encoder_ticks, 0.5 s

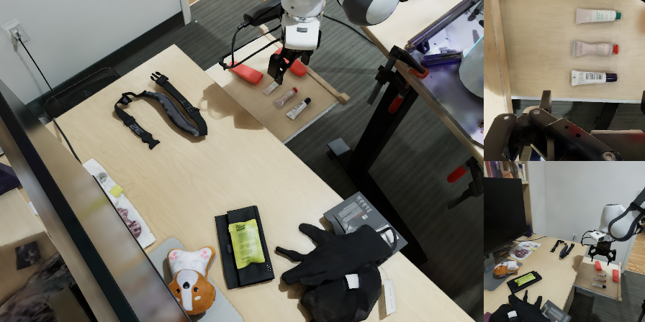R joints -68 25 33 -138 -33 157 -110, 415 -242 85, -1 0 -100, -97 -25 1, 87. Camera 808 257 832, -20 -40 -89, -89 46 0
1277,2335,2425,477,1677,3831,794,87

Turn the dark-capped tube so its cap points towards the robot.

1237,2295,2481,484,1744,3785,745,88
